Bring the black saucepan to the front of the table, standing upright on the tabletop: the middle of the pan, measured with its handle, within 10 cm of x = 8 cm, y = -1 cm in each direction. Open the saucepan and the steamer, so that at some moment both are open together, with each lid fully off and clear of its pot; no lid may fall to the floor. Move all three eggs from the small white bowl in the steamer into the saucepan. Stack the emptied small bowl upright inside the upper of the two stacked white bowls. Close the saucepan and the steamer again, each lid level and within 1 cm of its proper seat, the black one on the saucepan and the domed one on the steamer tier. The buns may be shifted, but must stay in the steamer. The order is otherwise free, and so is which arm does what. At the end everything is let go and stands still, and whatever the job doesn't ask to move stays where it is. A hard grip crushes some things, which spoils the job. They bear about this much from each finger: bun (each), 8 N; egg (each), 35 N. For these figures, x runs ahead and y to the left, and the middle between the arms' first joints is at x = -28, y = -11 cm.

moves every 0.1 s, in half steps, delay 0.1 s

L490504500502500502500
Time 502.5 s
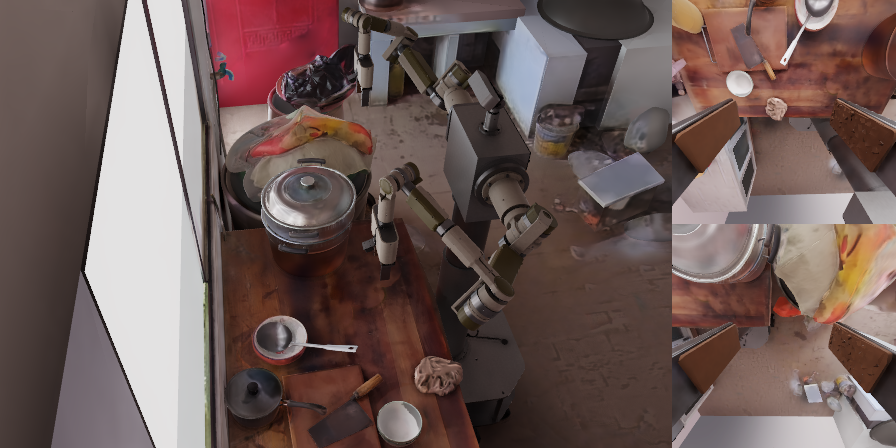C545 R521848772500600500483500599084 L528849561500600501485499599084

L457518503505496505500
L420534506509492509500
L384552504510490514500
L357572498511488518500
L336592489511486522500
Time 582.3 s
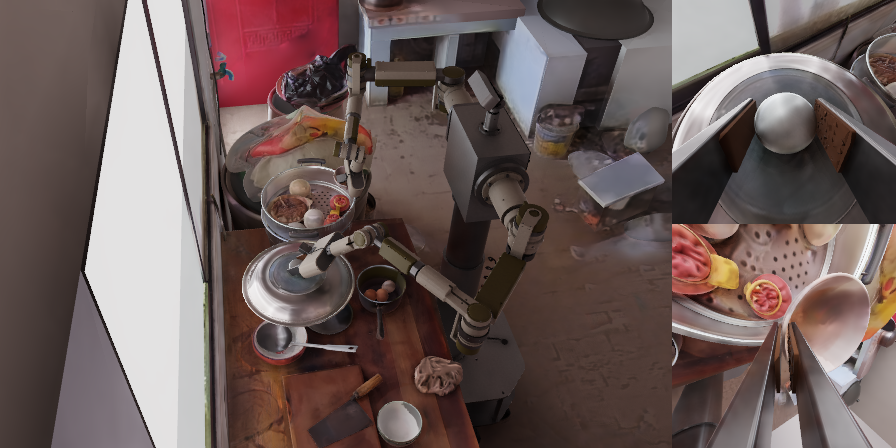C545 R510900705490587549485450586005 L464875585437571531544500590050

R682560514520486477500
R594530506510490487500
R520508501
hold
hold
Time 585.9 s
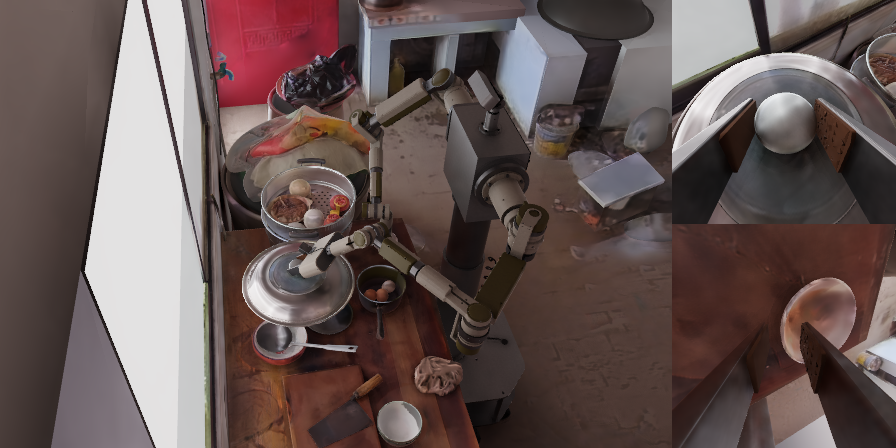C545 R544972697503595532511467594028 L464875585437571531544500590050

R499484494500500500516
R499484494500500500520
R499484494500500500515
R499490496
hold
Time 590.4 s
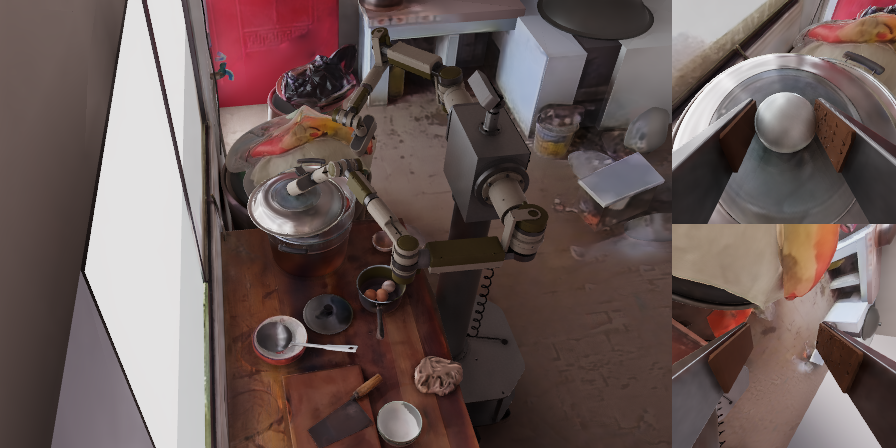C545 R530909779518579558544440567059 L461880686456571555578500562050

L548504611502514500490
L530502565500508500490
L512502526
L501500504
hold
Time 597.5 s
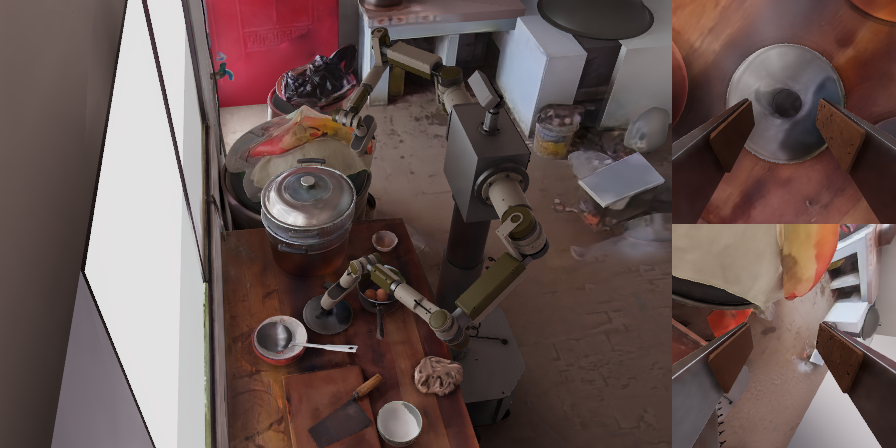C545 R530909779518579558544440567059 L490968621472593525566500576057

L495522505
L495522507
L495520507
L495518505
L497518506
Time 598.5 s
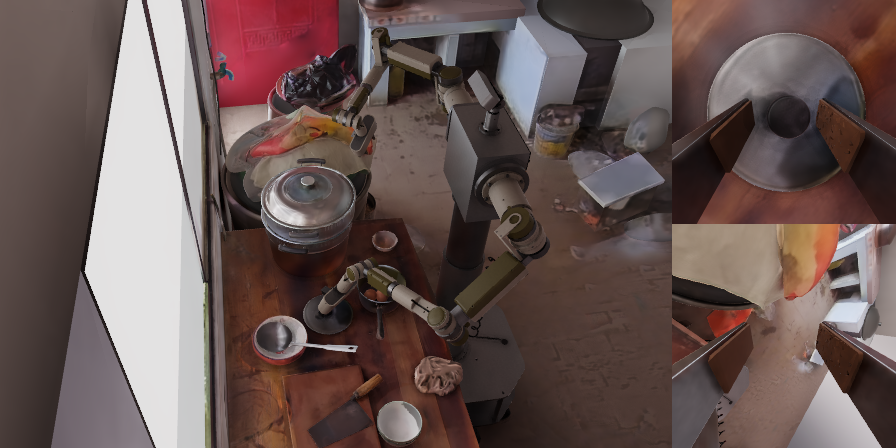C545 R530909779518579558544440567059 L488977623472593525566500576047

L500500500500500500464
L500500500500500500465
L500500500500500500465
L500500500500500500465
L500488500
L500476500
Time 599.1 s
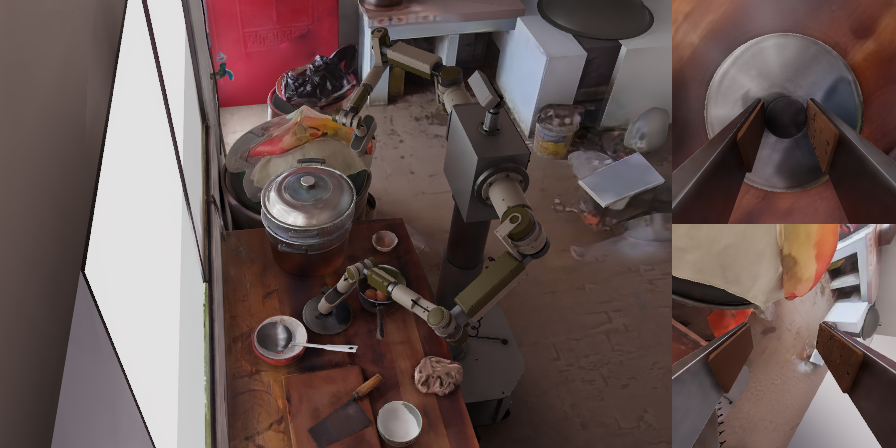C545 R530909779518579558544440567059 L488977623472593524566500576036

L500472500
L498470500
L498480500
L498492500
hold
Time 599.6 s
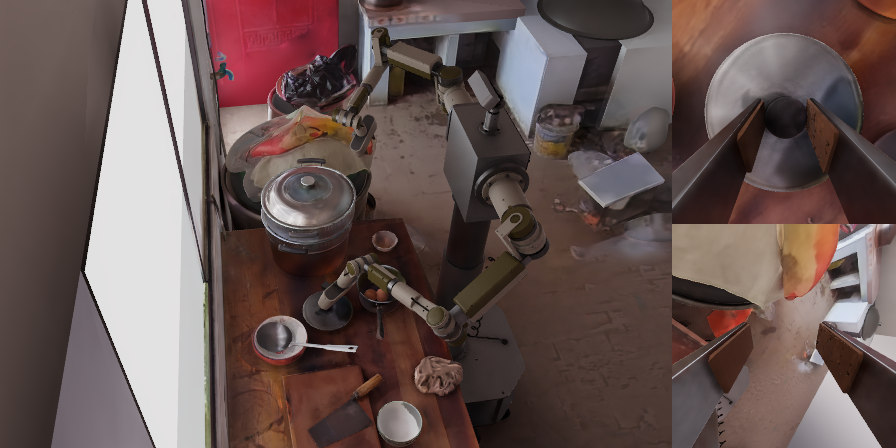C545 R530909779518579558544440567059 L488971623472593524566500575036

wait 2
L502486498498502502490
L505450495491502509490
L504406488483500518490
L502380486480500523490
L500382486484498526490
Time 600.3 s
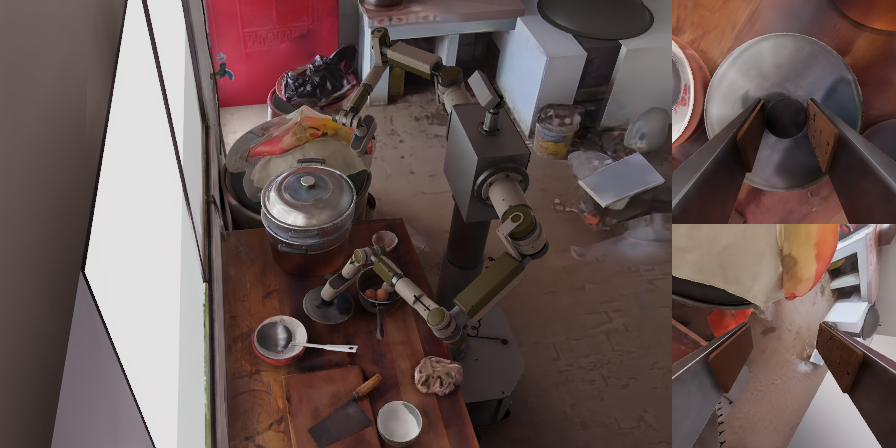C545 R530909779518579558544440567059 L489957621464592516566512575036

L500416490491498519490
L501466494497500508490
L500492500
hold
hold
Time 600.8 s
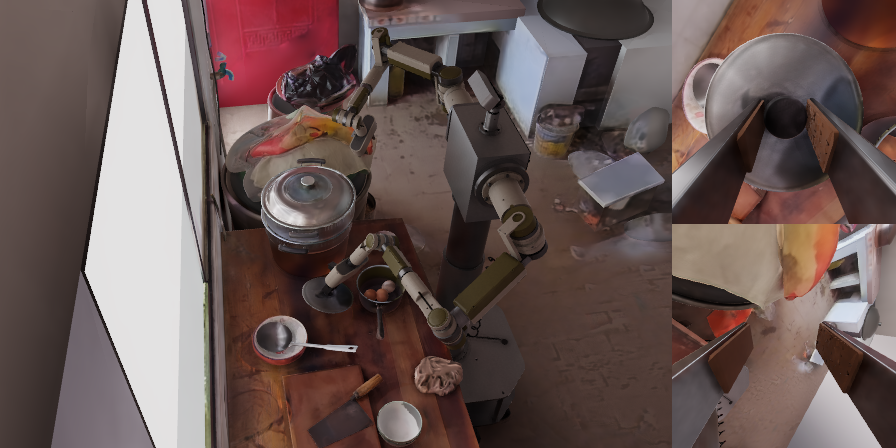C545 R530909779518579558544440567059 L489944619455589510563524574036

hold
L544506529505502497490
L644512591514510490490
L715504628523516483490
L681490601520514487490
L580490543509506495490
L517498509
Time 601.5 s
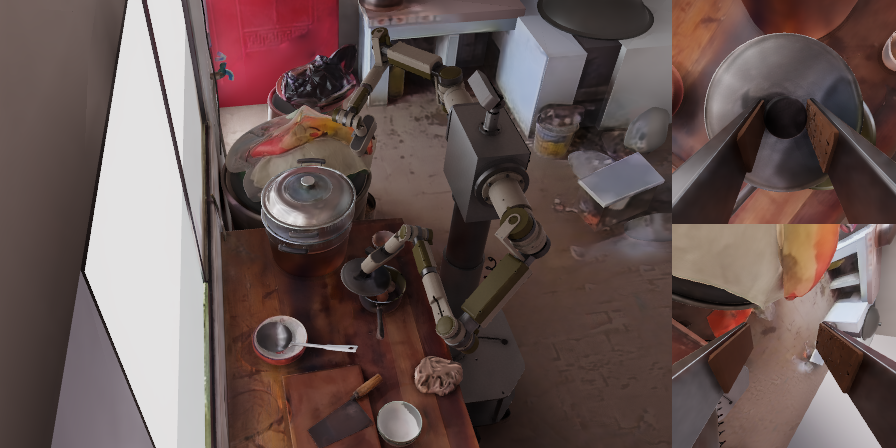C545 R530909779518579558544440567059 L524943640464590525571508570036

hold
hold
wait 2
L526518504501502494490
L575546514501504482490
L587550515501504480490
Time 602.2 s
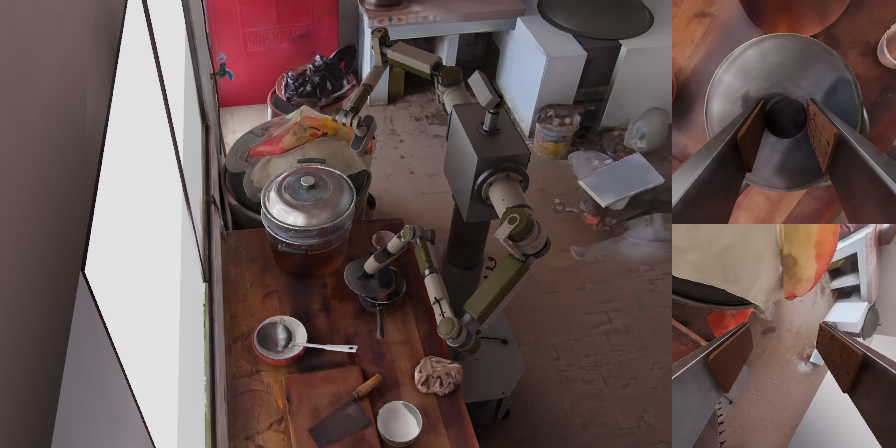C545 R530909779518579558544440567059 L529946641467591525571506570036

L545524509502502490490
L510504504
hold
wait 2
L502510500
L500518500
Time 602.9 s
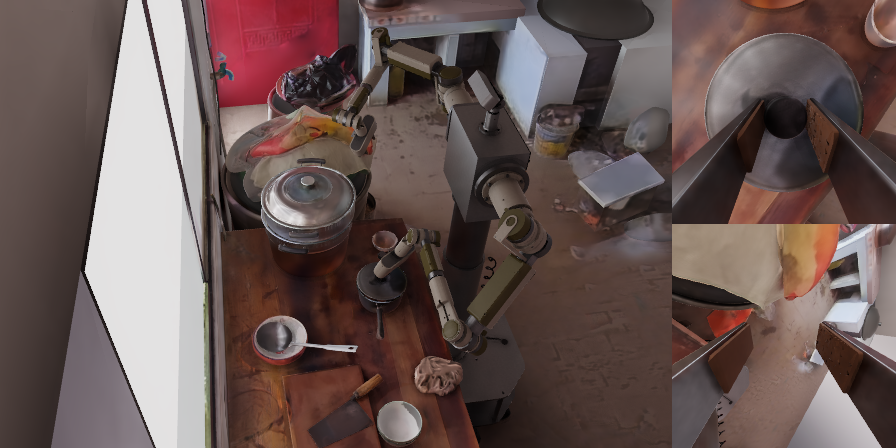C545 R530909779518579558544440567059 L537951642474593526572501570036

L500514500
L500512500
L502514500
L502516500
L500510500
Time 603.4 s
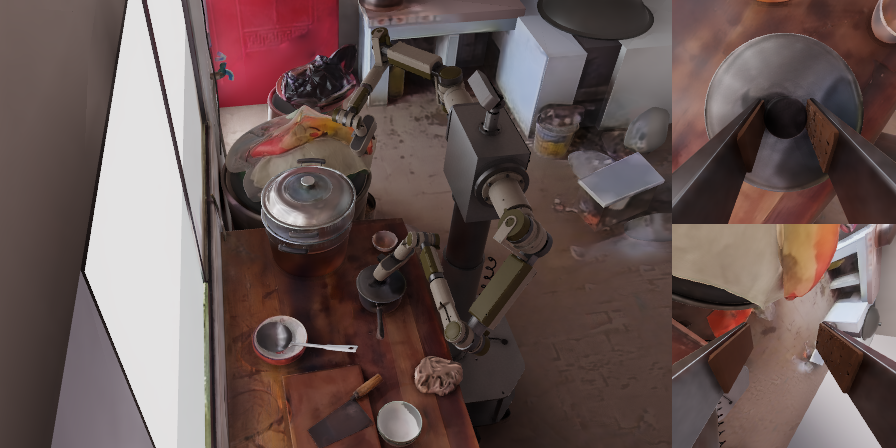C545 R530909779518579558544440567059 L537955642474593526572501570036

L500502500500500500514
L500500500500500500512
L500500500500500500507
hold
hold
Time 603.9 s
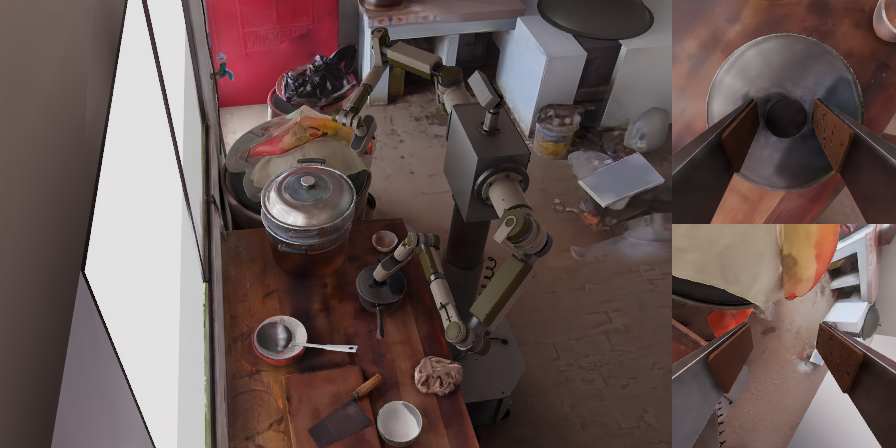C545 R530909779518579558544440567059 L537956642474593526572501570048

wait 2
L500488500
L500476500
L500472500
L500472500
L498480500
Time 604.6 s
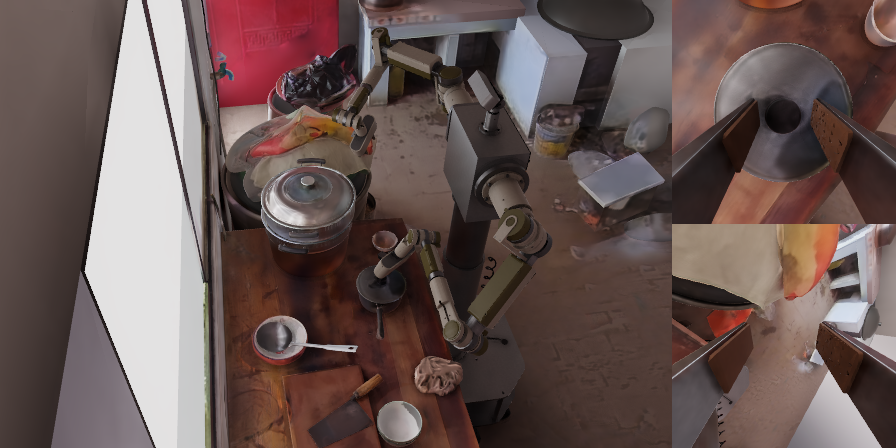C545 R530909779518579558544440567059 L538952642474593527572501569047

L498492500
hold
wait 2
L493480545508496499500
L488438628524490500500
L492426646526492502500
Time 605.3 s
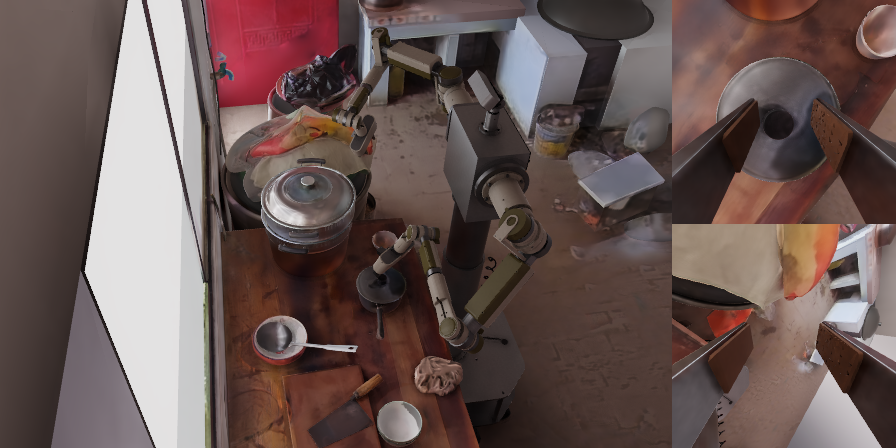C545 R530909779518579558544440567059 L536947649473591530570497571047

L498458579514498502500
L499490518
hold
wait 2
L501508508501496496500
L504534529502482484500
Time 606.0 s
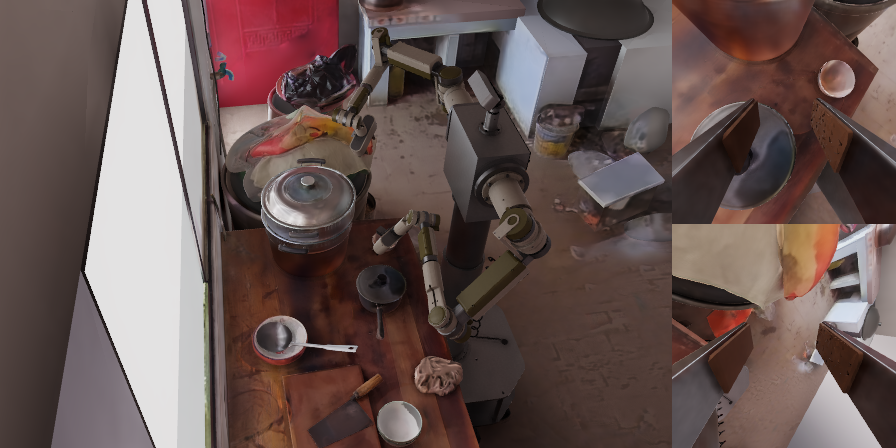C545 R530909779518579558544440567059 L536939664472588538568490573047

L508562556505466468500
L516578577506454458500
L526582591505448456500
L538578597503448454500
L543566592502450458500
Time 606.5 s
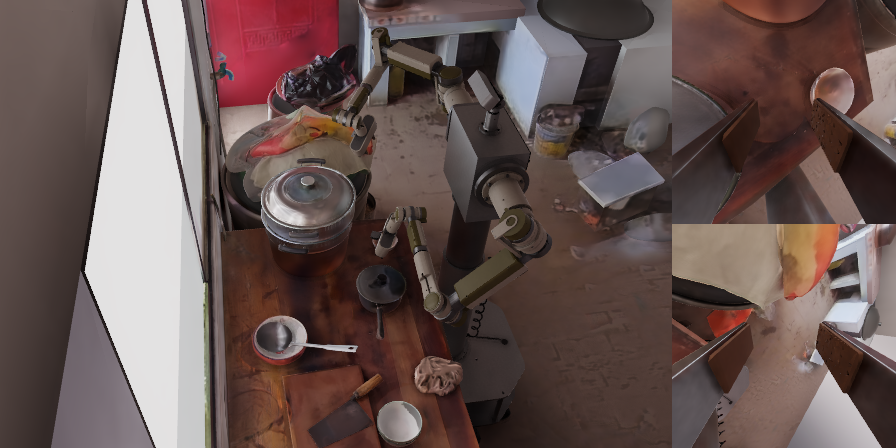C545 R530909779518579558544440567059 L539957680488593534528471591047

L537548575499460467500
L527526547499476480500
L511506520501492492500
L503502505
hold
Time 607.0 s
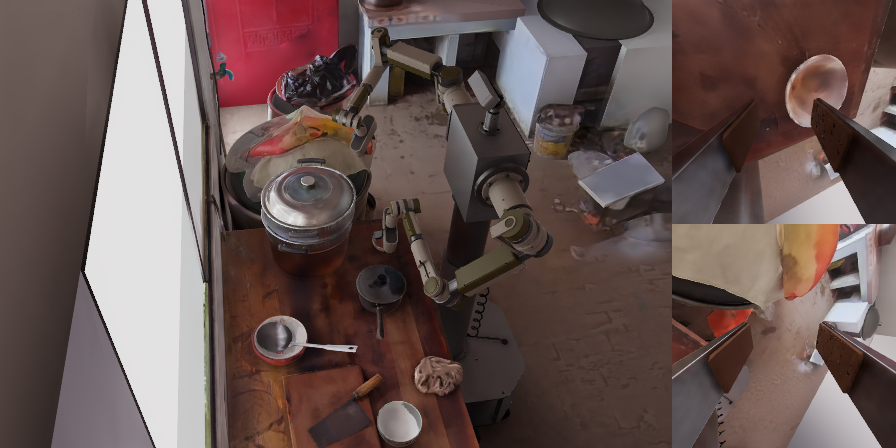C545 R530909779518579558544440567059 L546966694499595533498467595047

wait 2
L499510504500500500495
L498522510500500500495
L500526512500500500490
L500518510500500500490
L501518508500500500490
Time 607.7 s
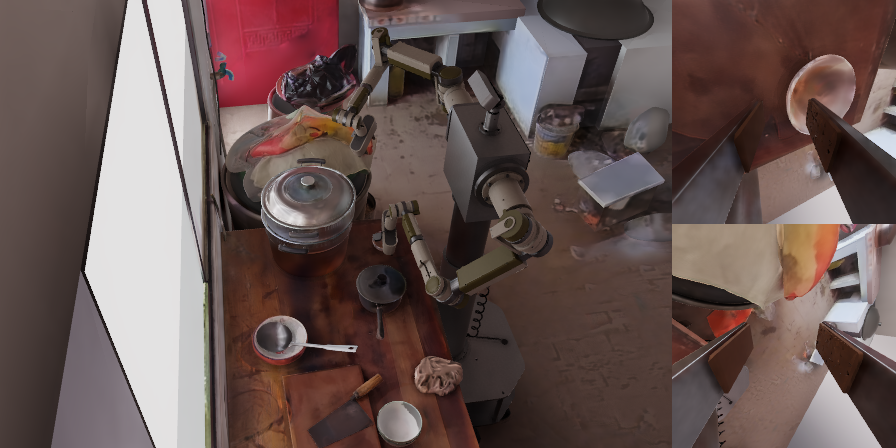C545 R530909779518579558544440567059 L545970695499595532498468595037

L498524510500500500490
L500524510500500500490
L500522510500500500493
L501520508
L501518508
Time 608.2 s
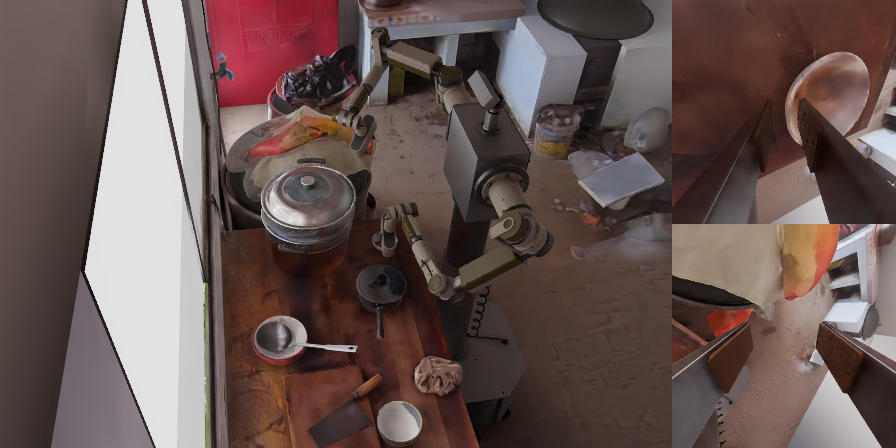C545 R530909779518579558544440567059 L545976697499595532498468595022

L501512504
L502504502500500500495
L500500502500500500495
L500500500500500500491
L502500500500500500491
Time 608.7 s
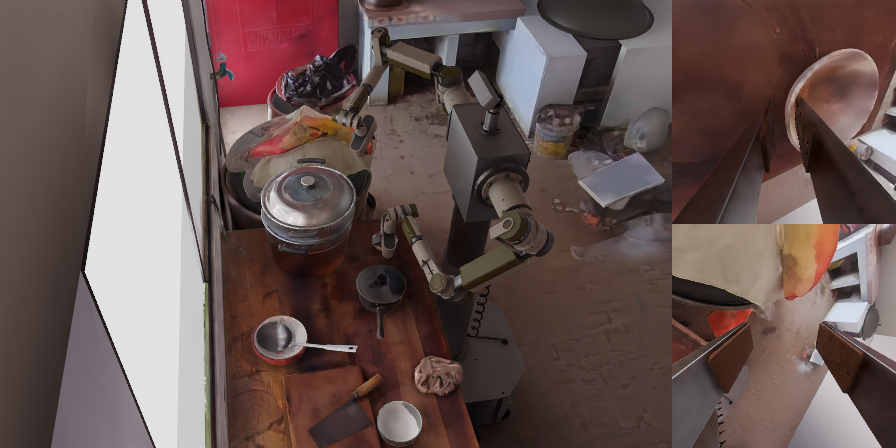C545 R530909779518579558544440567059 L545978698499595532498468595015

L500500500500500500494
L500500500500500500495
L500500500500500500495
L500500500500500500495
L500500500500500500495
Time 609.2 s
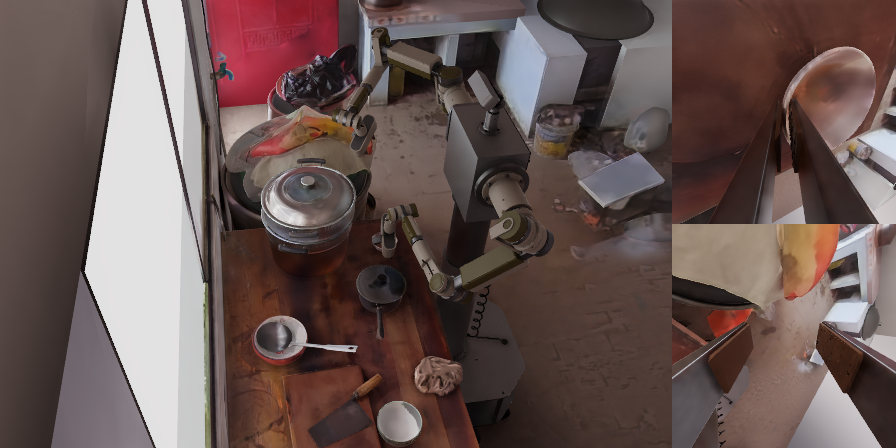C545 R530909779518579558544440567059 L545978698499594533498467594006

L500500500500500500505
L500488500
L500476500
L500472498
L498470500
L498470500
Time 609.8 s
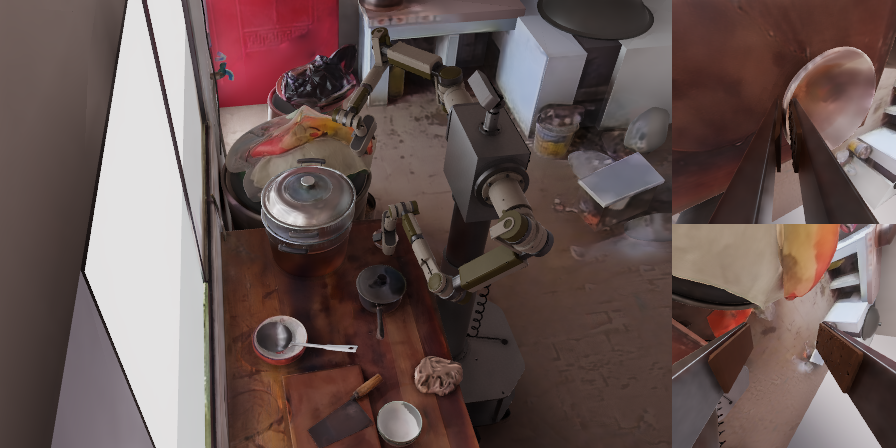C545 R530909779518579558544440567059 L546973698499595532498468595006

L498476500
L500488500
hold
hold
hold
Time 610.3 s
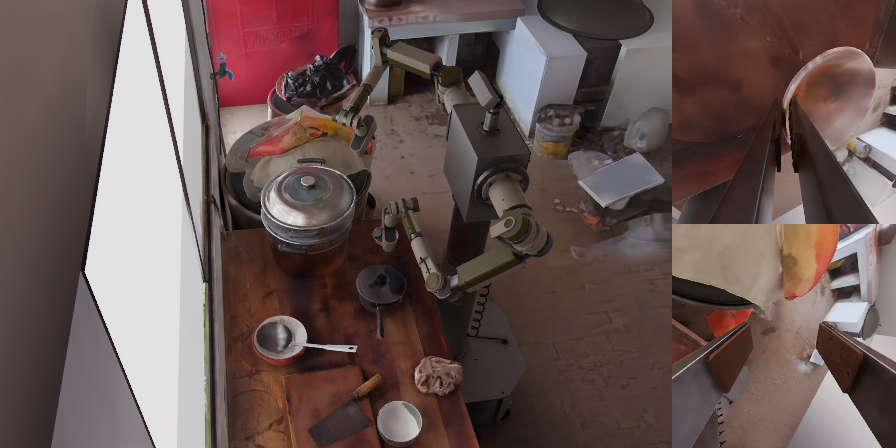C545 R530909779518579558544440567059 L545970698499595533498467595006

L492496485500504500500
L476478446500516502500
L459454399501528506500
L449426361503538509500
L456402339505544509500
L472384340505542509500
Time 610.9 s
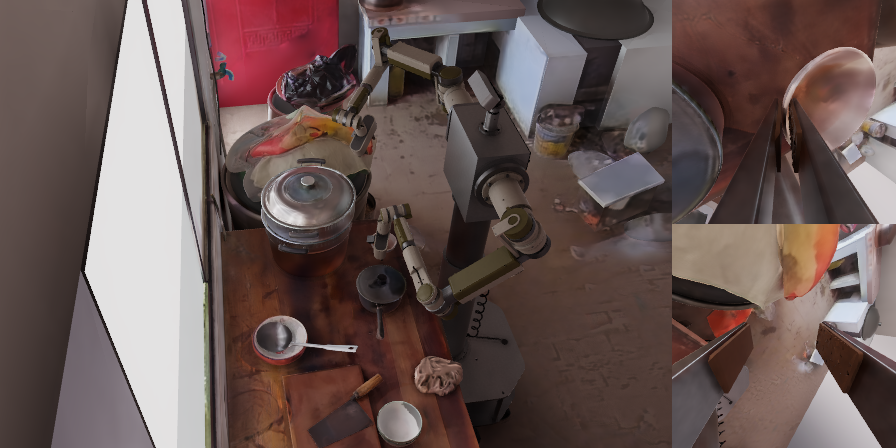C545 R530909779518579558544440567059 L539957676504594534523466591006

L492384357505538509500
L505402387505532509500
L507438430503518507500
L502474472
L499494494
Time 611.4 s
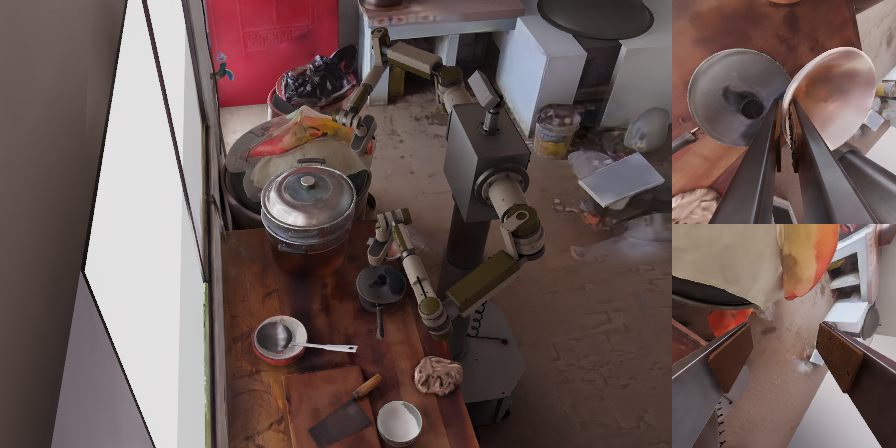C545 R530909779518579558544440567059 L538934648508593536549465580006

hold
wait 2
L497506479498500498500
L487520425495498491500
L480530357493492483500
L480532305493488479500
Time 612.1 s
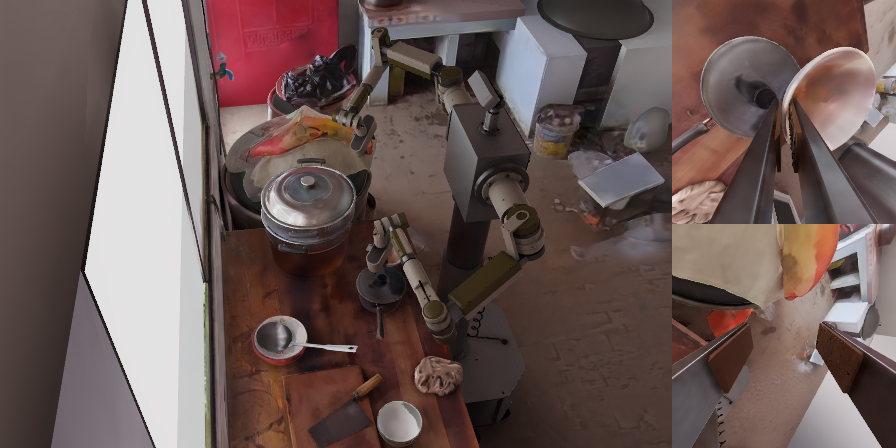C545 R530909779518579558544440567059 L538936638513593535547464580006

L492522278499484478500
L507508274506482477500
L518492290511480479500
L525480324514478486500
L525478366513482494500
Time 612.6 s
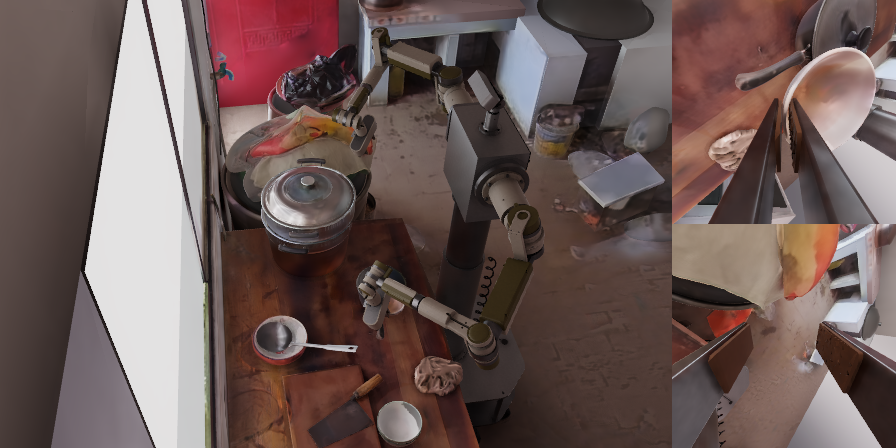C545 R530909779518579558544440567059 L539939585525587541529452583006

L516484422509488497500
L507494469502494498500
L501498494
hold
hold
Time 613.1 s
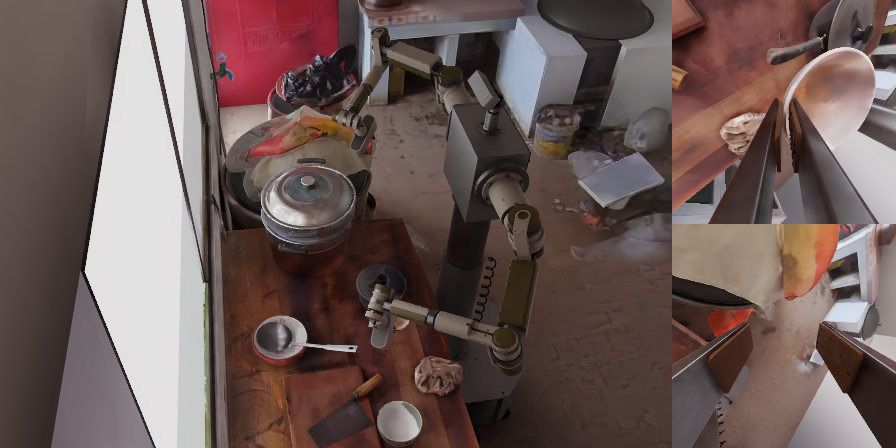C545 R530909779518579558544440567059 L542936570524585547522448582006

hold
L490514462500492502500
L471546358493472507500
L475574231482448511500
L516578150474438512500
L528542280483464505500
L550524307481472503500
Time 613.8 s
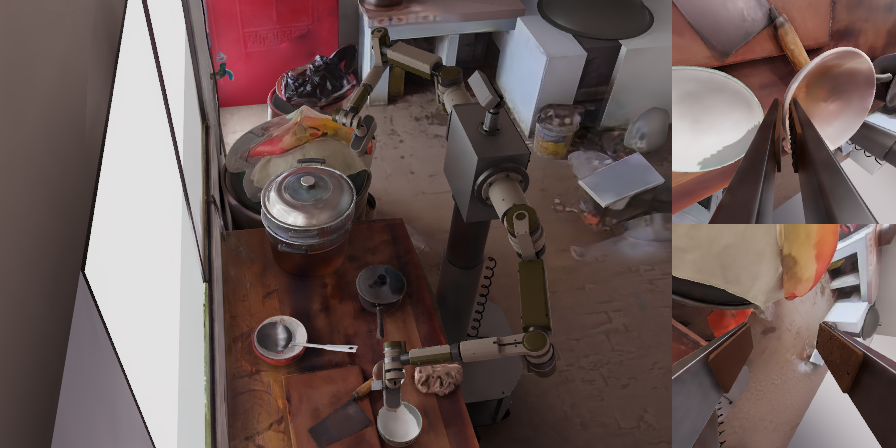C545 R530909779518579558544440567059 L539949518502591541497459591006

L550518323481474505500
L539508393488484502500
L509502483
hold
hold
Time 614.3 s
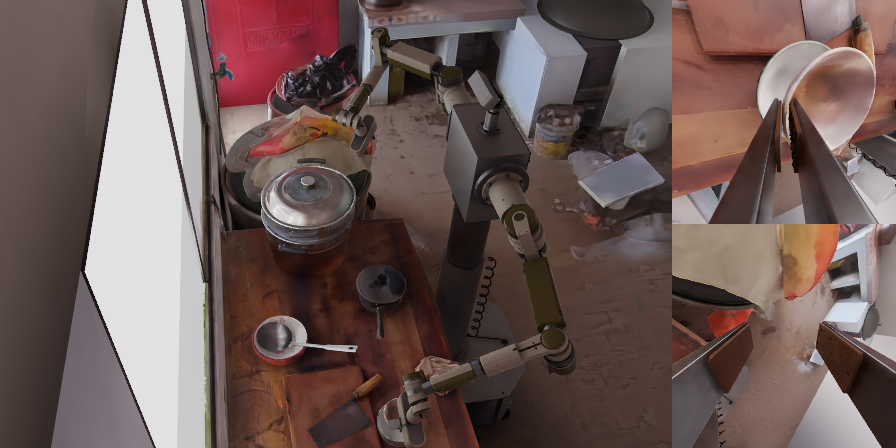C545 R530909779518579558544440567059 L546952492495595532485468594006

hold
L500512500
L500524502
L499528504
L499528504
L500528502
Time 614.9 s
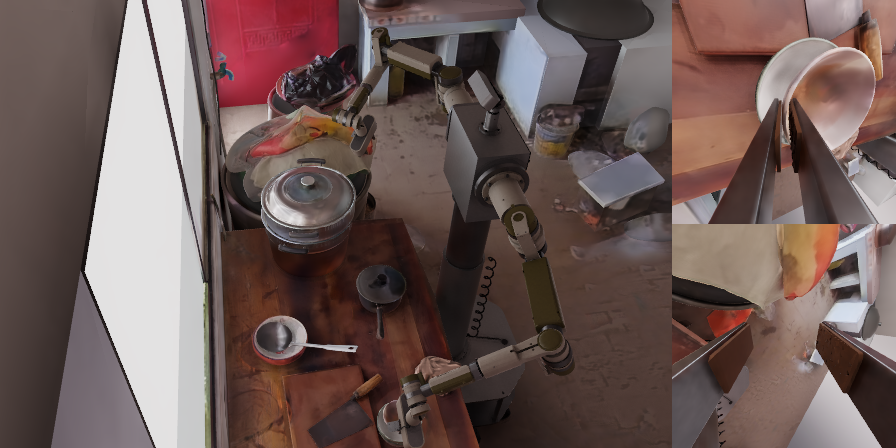C545 R530909779518579558544440567059 L546956492494595532486468594006

L500522502
L500522502
L500526500
L500530500
L500530502
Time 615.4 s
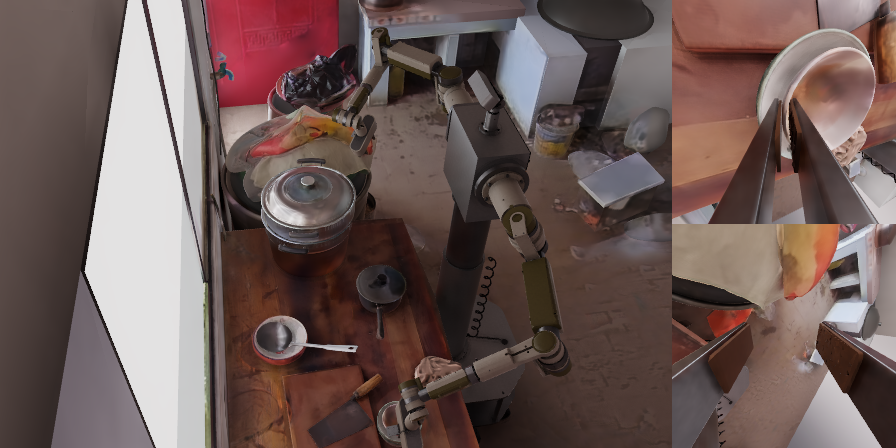C545 R530909779518579558544440567059 L546963492494595532486468594006

L500530502
L500522502
L502510502500500498514
L500502500500500498507
hold
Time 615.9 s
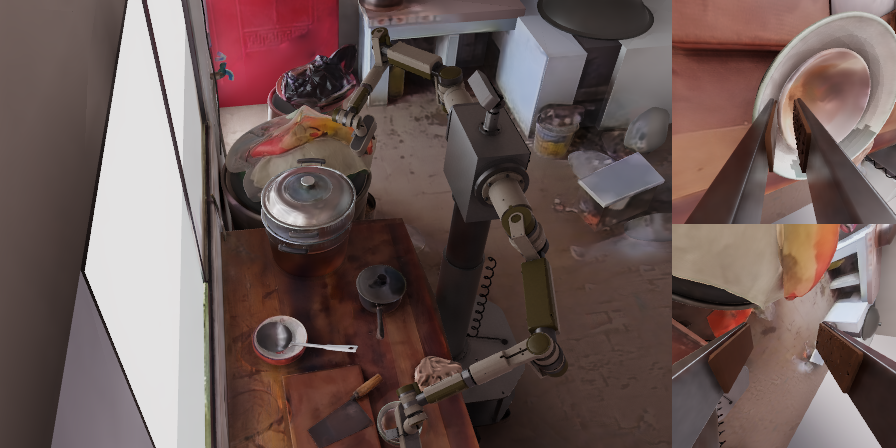C545 R530909779518579558544440567059 L546968493495595532486467593014

hold
hold
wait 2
L501488496500500500504
L503478492
L502474490
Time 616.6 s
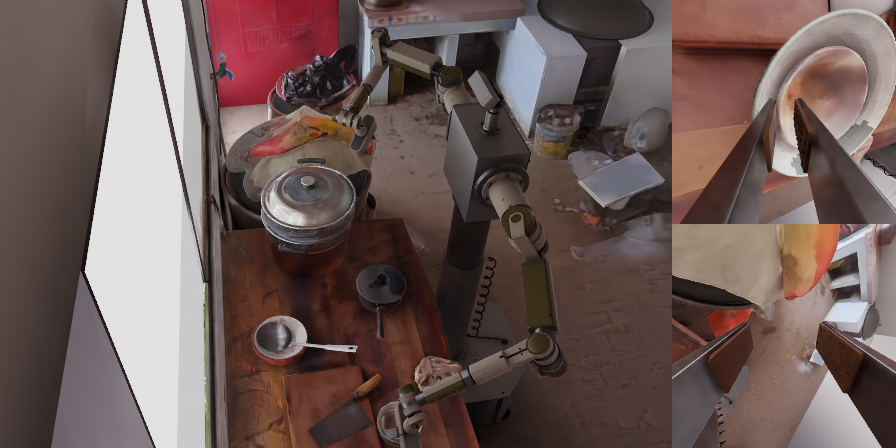C545 R530909779518579558544440567059 L546967493496594533486467593016

L500472490
L500472490
L501484494
L501486494500500502514
L501482492500500500514
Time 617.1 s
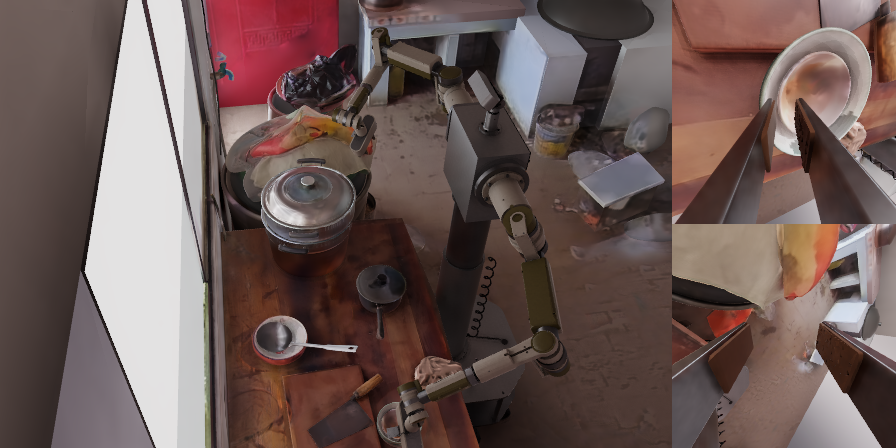C545 R530909779518579558544440567059 L546961491495594533486467593021

L501482492500500500517
L499484494500500500513
L501484494500500500517
L499484494500500500513
L501484494500500500517
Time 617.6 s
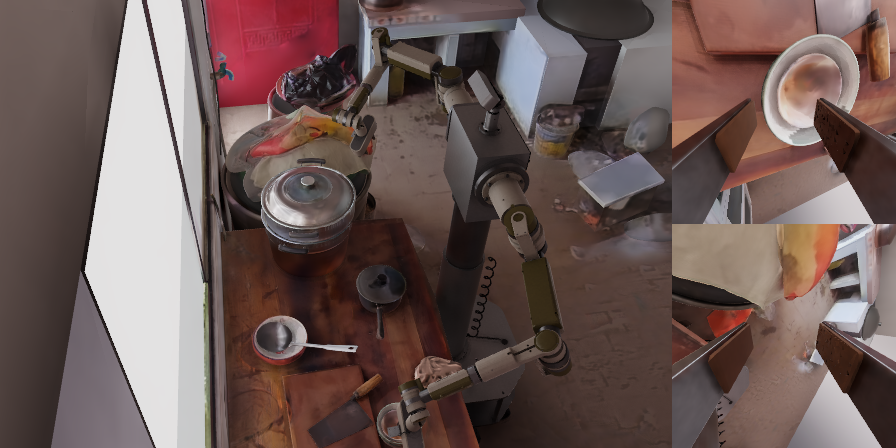C545 R530909779518579558544440567059 L547957489495594532486467593055

L501484494500500502514
L501490496
hold
hold
hold
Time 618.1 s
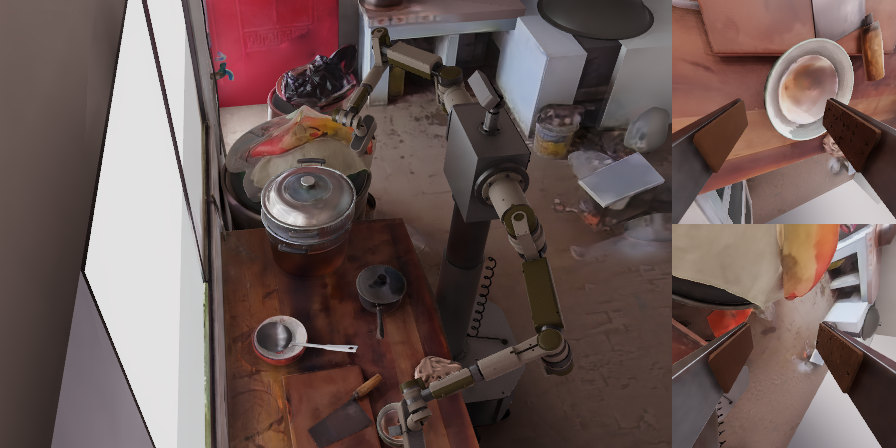C545 R530909779518579558544440567059 L547954488495595532486467594070

hold
hold
hold
hold
hold
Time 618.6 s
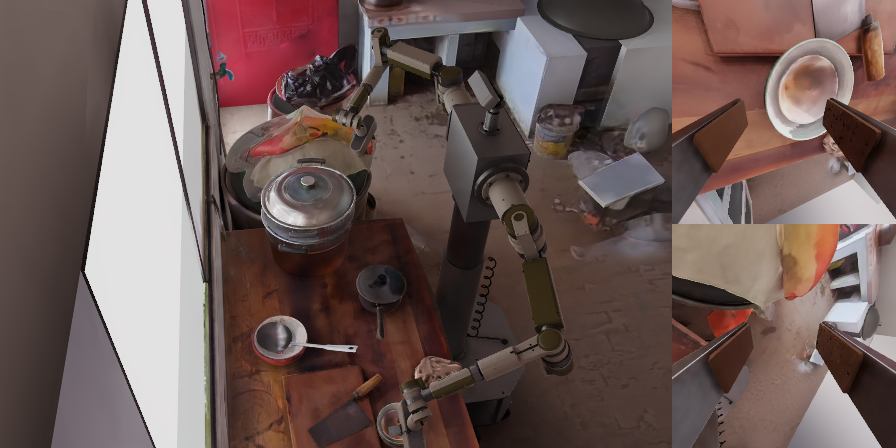C545 R530909779518579558544440567059 L547954488495595532486467594070

hold
hold
hold
hold
hold
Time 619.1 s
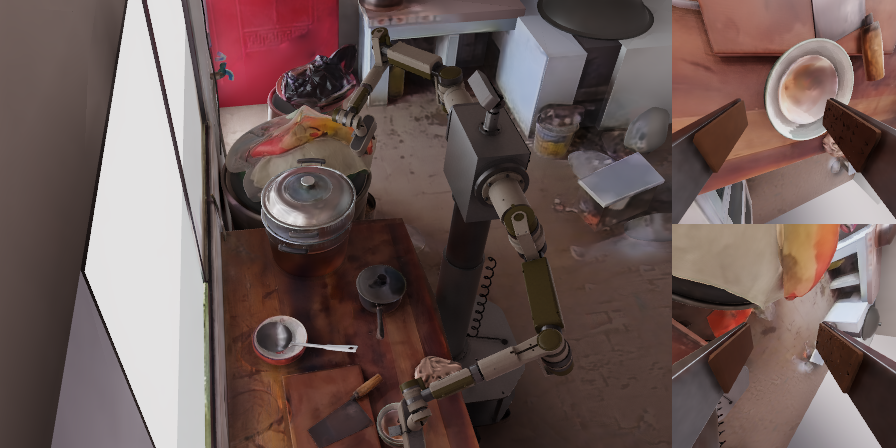C545 R530909779518579558544440567059 L547954488495595532486467594070

done
